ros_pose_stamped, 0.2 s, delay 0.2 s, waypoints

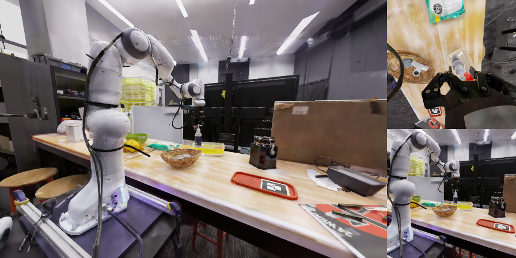R 550 -157 177, 0 0 -100, 98 -18 0, 59. Camera -294 -534 306, 89 44 -13, 44 -90 1
pose: {position: {x: 0.5497, y: -0.1568, z: 0.1767}, orientation: {x: 0.769, y: 0.639, z: -0.001, w: 0.001}}
gripper: {position: 0.0586}

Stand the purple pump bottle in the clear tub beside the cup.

pose: {position: {x: 0.5516, y: -0.1574, z: 0.2293}, orientation: {x: 0.767, y: 0.642, z: 0.000, w: 0.002}}
gripper: {position: 0.0578}
